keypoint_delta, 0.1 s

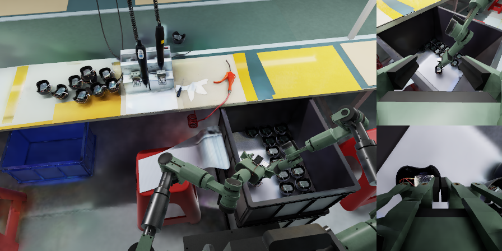R 421 1430 633, -26 94 23, 68 0 74, 3. L 315 1045 517, 51 65 57, 75 0 -66, 73. Camera 1127, 0 83 56, 100 0 0

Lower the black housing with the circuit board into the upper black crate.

R501502500501500503495500496 L500500500503501497496501503
